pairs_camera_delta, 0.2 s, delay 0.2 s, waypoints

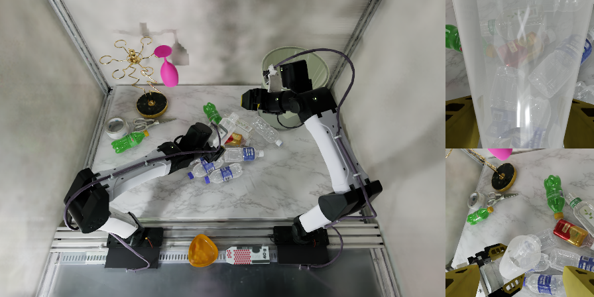R 92 -144 781, -60 -10 79, 80 1 61, 62. L -28 -23 915, 44 -21 87, 71 67 -19, 57. Camera 965, 1 -50 -87

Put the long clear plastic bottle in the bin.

R: position x=-18 y=+3 z=-11 rotation rx=+0.8 ry=-4.6 rz=+0.0 grip=-1 | L: position x=+0 y=-41 z=-27 rotation rx=+12.4 ry=+8.2 rz=+1.1 grip=-10
